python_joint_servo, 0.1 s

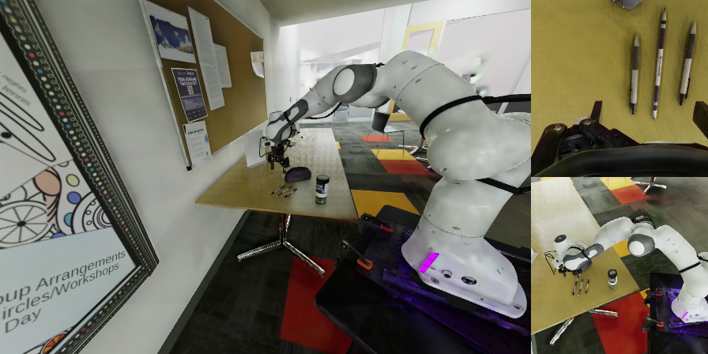R joints -23 55 15 -73 -15 127 -99, 730 -157 130, 0 0 -100, -100 -4 0, 90. Camera 58 556 590, 66 -60 -45, -69 -72 -7
arm.servo_j([-0.400, 0.964, 0.260, -1.278, -0.260, 2.217, -1.726])
arm.gripper.move(0.090)

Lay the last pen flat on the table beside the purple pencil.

finish()
